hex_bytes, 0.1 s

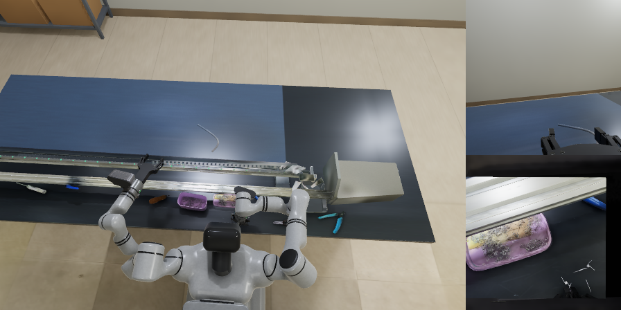R 41 1314 320, -1 100 0, 94 1 -35, 4. L -345 1056 540, 28 27 92, 96 -2 -29, 66. Camera 1325, 0 88 47, 100 0 0

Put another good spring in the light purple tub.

7FE7FF770800800800FFF800800800800800800000
